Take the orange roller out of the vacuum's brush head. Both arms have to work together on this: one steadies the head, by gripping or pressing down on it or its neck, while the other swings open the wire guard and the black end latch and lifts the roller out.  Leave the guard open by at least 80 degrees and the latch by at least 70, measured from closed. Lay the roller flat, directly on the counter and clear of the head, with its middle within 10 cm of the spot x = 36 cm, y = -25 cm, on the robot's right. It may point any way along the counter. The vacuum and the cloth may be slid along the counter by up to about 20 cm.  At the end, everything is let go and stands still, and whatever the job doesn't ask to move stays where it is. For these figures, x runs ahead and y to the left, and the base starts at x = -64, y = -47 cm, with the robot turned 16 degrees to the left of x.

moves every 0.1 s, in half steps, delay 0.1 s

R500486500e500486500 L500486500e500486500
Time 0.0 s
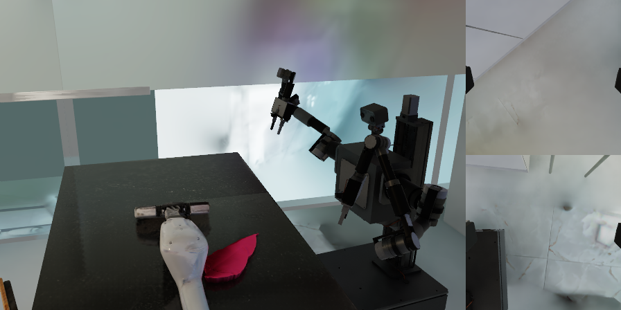C520 R556691858471595490467499594082e573677930 L600705633472596491537520591082e645701592 E500513

R503474503e501474503 L499470502e500470500
R503468503e500466504 L499464502e500464500
R504468501e497462507 L499464502e499464497
R504466501e497460507 L499462502e499462497
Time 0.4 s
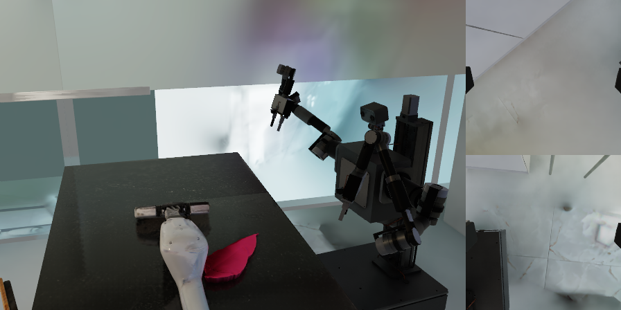C520 R556684857470595490467499594082e573672929 L600699633472596491537519591082e646696592 E500513

R501466503e498462506 L499462502e498464499
R503468503e497462507 L499464502e499464497
R503466503e497460507 L499462502e499462497
R503466503e497462507 L500462500e499462497
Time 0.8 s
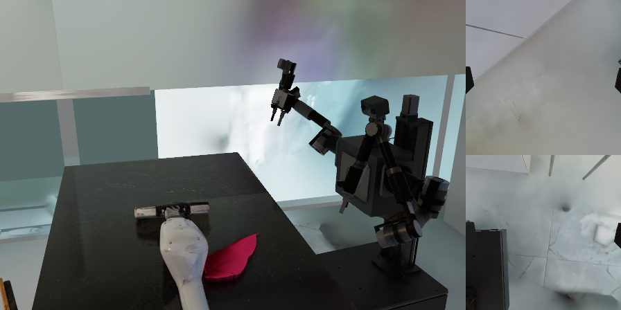C520 R556677857471595490467500594082e573665929 L600692633472596491537519591082e645689592 E500513

R503468503e496462509 L499464502e499464497
R503466503e496458509 L499462502e499462497
R503466503e497460507 L499464502e499462497
R501466503e498462506 L499464502e498462499
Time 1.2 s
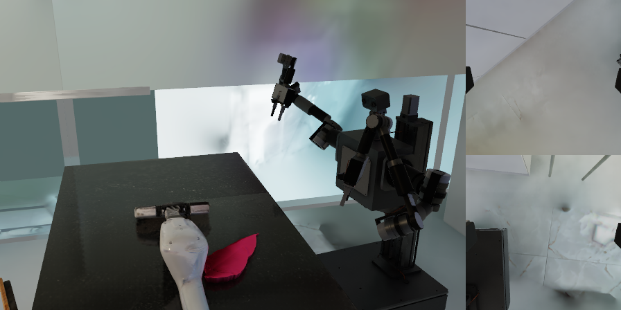C520 R556670858471595490467500594082e573658929 L600685633473596491537519591082e645682592 E500513

R501468503e497462507 L499464502e498464499
R503466503e497460507 L499462502e499462497
R503466503e500462506 L499462502e499462497
R503468503e497462507 L499464502e499464497
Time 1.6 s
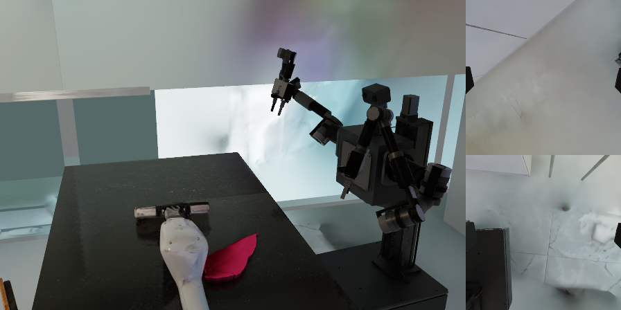C520 R556663858471595490467500594082e573651929 L600678633472596491537519591082e646675592 E500513

R503466503e497458507 L502462501e499462497
R503466503e498460506 L501462503e499462497
R503466503e498462506 L499462502e498462499
R503468503e498462506 L499464502e498464499
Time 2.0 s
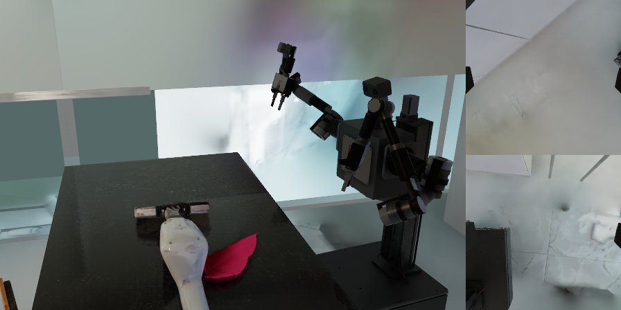C520 R556656858471595490467500594082e573644929 L600671633472596491537519591082e646668592 E500513

R504464501e498460506 L499462502e499462497
R503466503e500460506 L499462502e501462498
R501468503e497462507 L499464502e499464497
R503466503e497460507 L499462502e499462497
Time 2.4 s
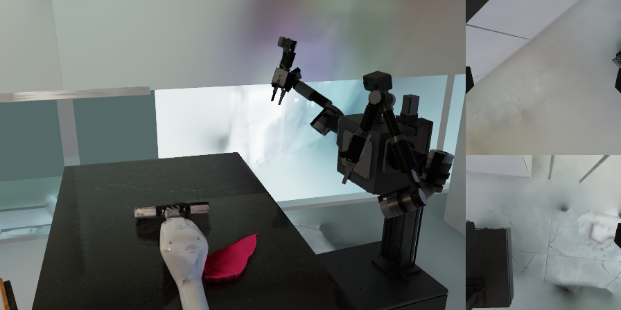C520 R556649857471595490467499594082e573637929 L600664633472596491537520591082e646661592 E500513

R504466501e498460506 L499462502e499462497
R503468503e497462507 L500464500e499464497
R503466503e497460507 L499462502e499462497
R503466503e498460506 L499462502e498462499
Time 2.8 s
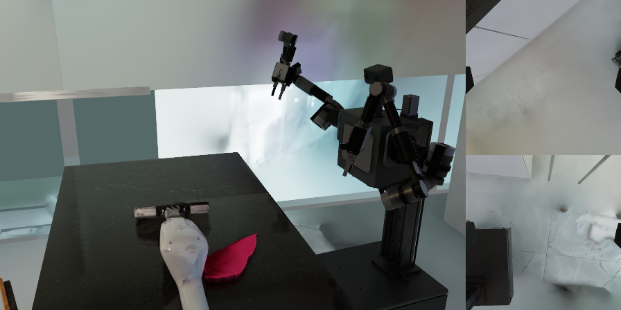C520 R556642857471595490467500594082e573630929 L600657633472596491537519591082e646654592 E500513

R503468503e497462507 L499464502e499464497
R501466503e497458507 L499462502e499462497
R501466503e497460507 L499462502e499462497
R503466503e498462506 L499462502e498462499
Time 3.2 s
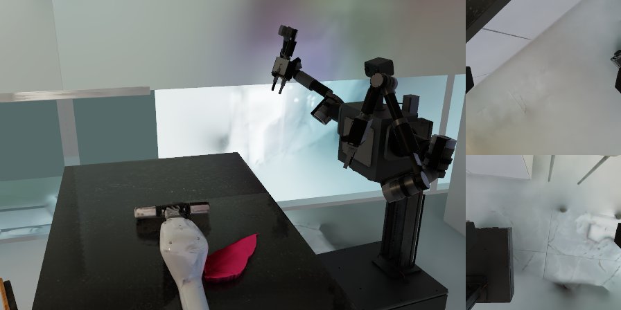C520 R556635857471595490467500594082e573623929 L600650633472596491537519591082e646647592 E500513

R503468503e497462507 L500464500e499464497
R503466503e497460507 L499462502e499462497
R503466503e498460506 L499462502e498462499
R503466503e497462507 L499464502e499464497
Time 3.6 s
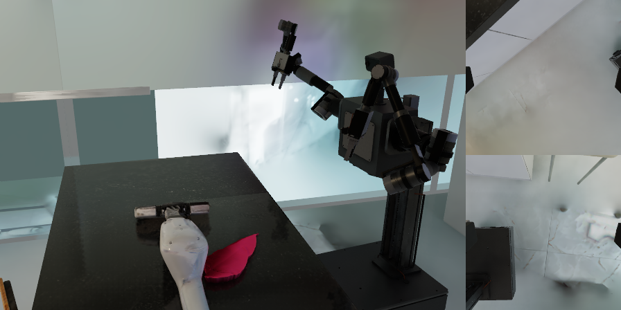C520 R556628857471595490467500594082e573617929 L600643633472596491537519591082e646640592 E500513

R504464501e497458507 L499462502e499462497
R504466501e498460506 L499462502e499462497
R503468503e497462507 L499464502e499464497
R501466503e496460509 L499462502e499462497
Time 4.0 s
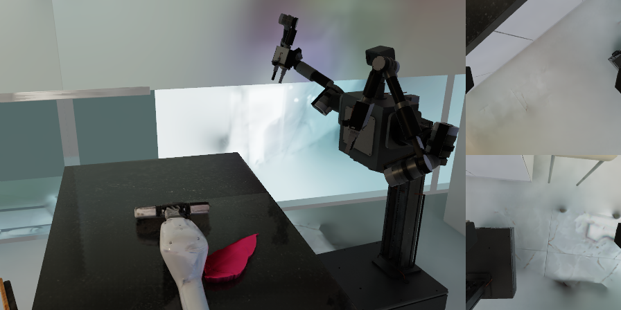C520 R556621857471595490466499594082e573609929 L600636633472596491537520591082e646633592 E500513

R503466503e497460507 L499464502e499462497
R503468503e496462509 L499464502e499464497
R503466503e496458509 L499462502e499462497
R503468503e497460507 L501462503e499462497
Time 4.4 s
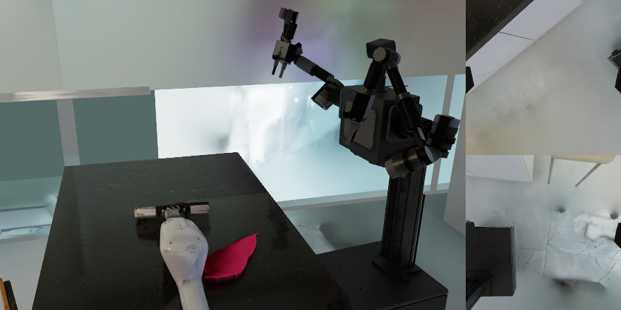C520 R556614857471595490466499594082e573602929 L600629633473596491537520591082e646626592 E500513

R503466503e498462506 L502462501e498462499
R503468503e497462507 L500464500e499464497
R503480503e497472507 L499476502e499476497
R501494503e498488506 L499490502e498490499
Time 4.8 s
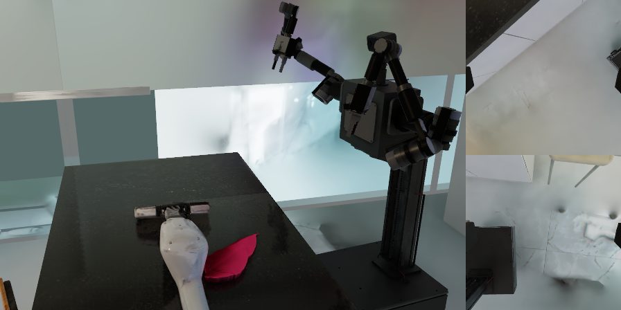C520 R556608857471595490466499594082e573597929 L600622633472596491537520591082e646621592 E500513

Re498496506 Le498498499
R503502503e498496506 Le498498499
R503502503e498498506 Le499498497
R504502501
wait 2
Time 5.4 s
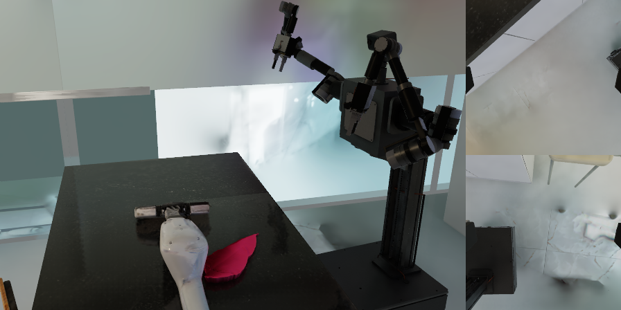C520 R556608857471595490466499594082e573596929 L600622633472596491537520591082e646620592 E500519

hold
E500634
E500634
E500592
E500527
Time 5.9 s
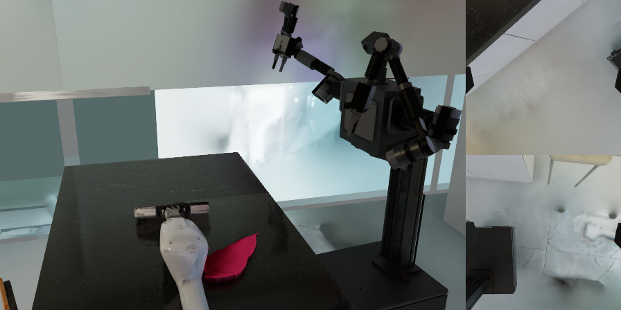C520 R556608857471595490466499594082e573596929 L600622633472596491537520591082e646620592 E500536

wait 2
B504503499
B508506499
B512509498
B515511498
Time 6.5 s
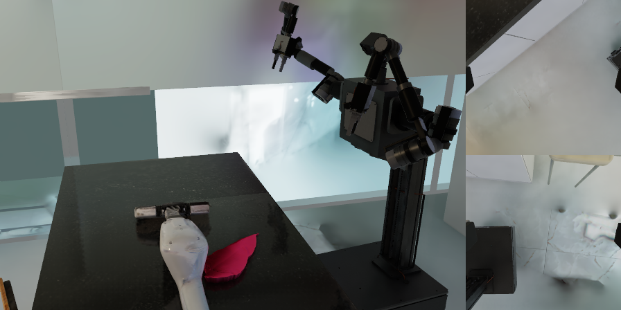C520 R555608857471595490466499594082e573596928 L599622632472596491537520591082e645620591 E500540

B516512498
B516512498
B516512498
B516512498
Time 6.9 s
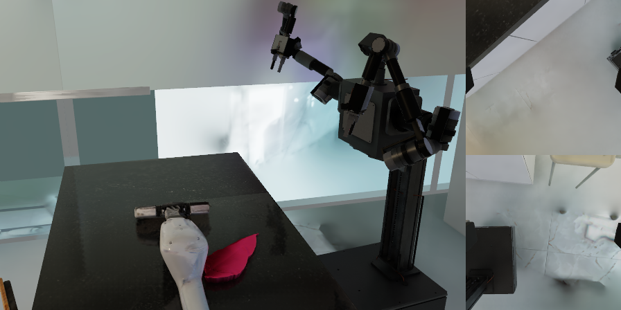C520 R553608853471595490467499594082e571596925 L596622628472596491538520591082e641620587 E500540

B516512498
B516512498
B516512498
B516512498
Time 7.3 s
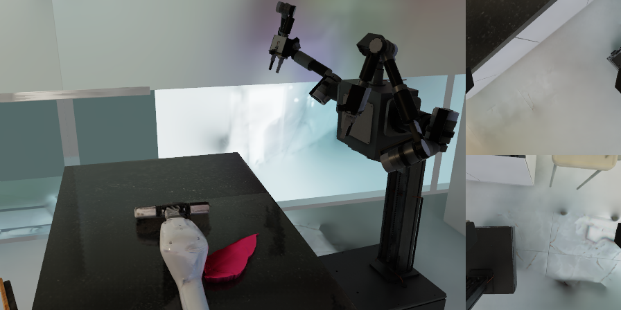C520 R551608849471595491467499594082e568596921 L593622624472596491538520590082e638620583 E500540

B516513497
B516513498
B516513498
B516512498
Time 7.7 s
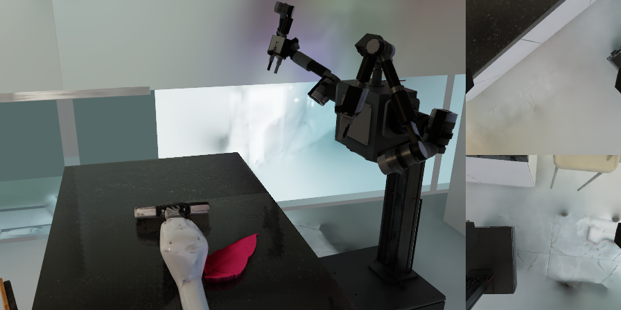C520 R548608846471595491468499595082e566596918 L590622620472596491538520590082e635620579 E500540

B516512498
B516512497
B516512497
B516512498
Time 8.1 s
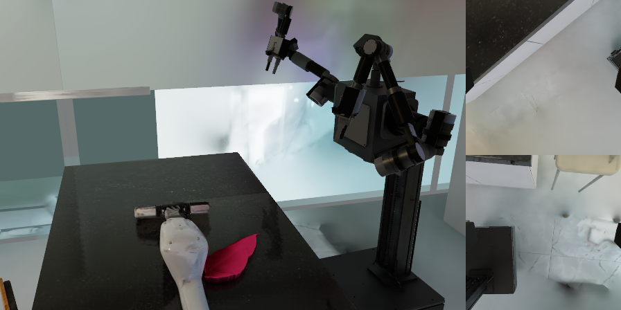C520 R546608842471595491468499595082e564596914 L586622617472596491539520590082e631620575 E500540

B516512498
B516512498
B516513498
B516513498
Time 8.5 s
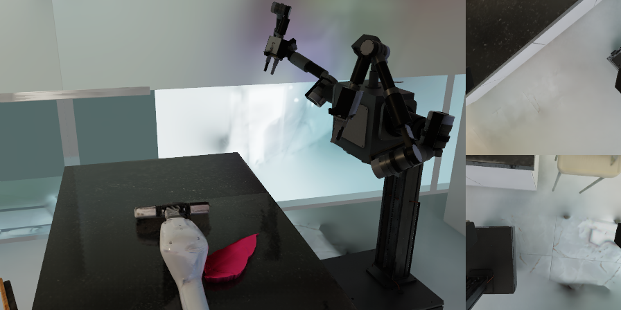C520 R544608839470595491468499595082e562596910 L583622613472596491539520590082e628620571 E500540

B517513498
B517512498
B517512498
B516512497
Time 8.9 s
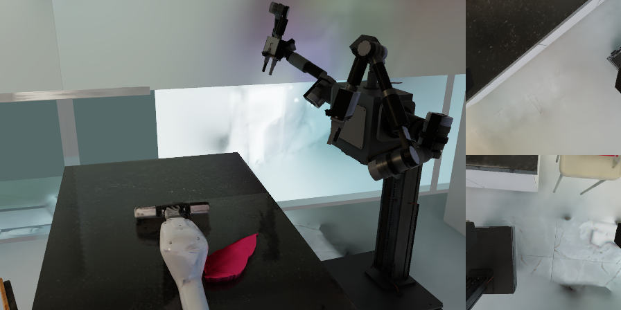C520 R541608835470595491469499595082e560596906 L580622609472596491539520590082e624620567 E500540

B516512497
B516512498
B516512498
B516512498
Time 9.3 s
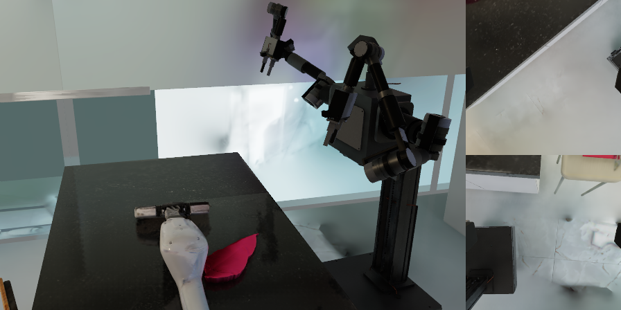C520 R539608831470595491469499595082e558596903 L576622605472596491540520590082e621620563 E500540

B516513498
B516513498
B516513498
B516512498
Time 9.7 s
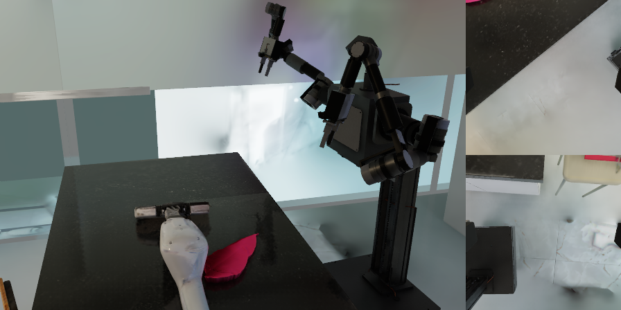C520 R536608827470595491469499595082e556596899 L573622602472596491540520589082e617620559 E500540

B516512497
B516512498
B516512498
B516512498
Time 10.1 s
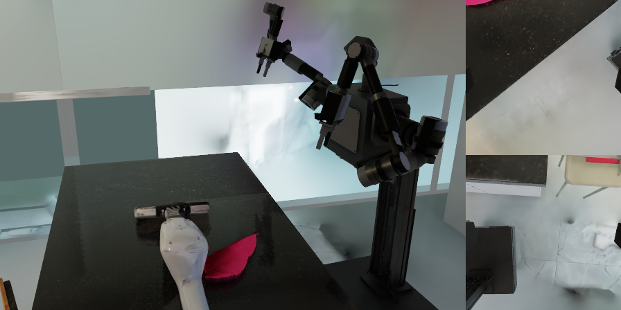C520 R534608824470595491470499595082e554596895 L570622598472596492540520589082e614620555 E500540

B516512498
B516512498
B516512497
B516513498
